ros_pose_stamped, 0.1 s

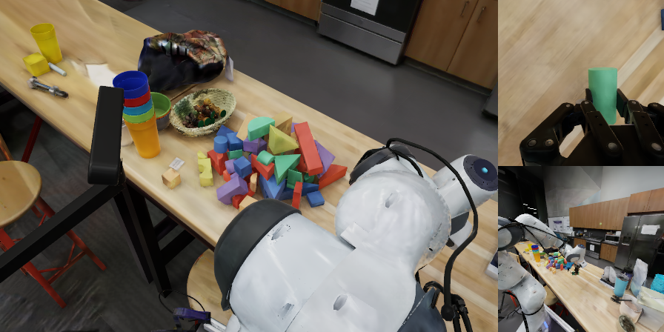R 396 -69 71, 14 26 -96, 84 48 25, 35. Camera -209 -19 875, 60 31 -73, 46 -89 1
pose: {position: {x: 0.3964, y: -0.0693, z: 0.0710}, orientation: {x: -0.486, y: -0.861, z: -0.149, w: 0.005}}
gripper: {position: 0.0352}

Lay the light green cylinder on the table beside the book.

pose: {position: {x: 0.3884, y: -0.1128, z: 0.0715}, orientation: {x: -0.474, y: -0.867, z: -0.155, w: 0.002}}
gripper: {position: 0.0002}
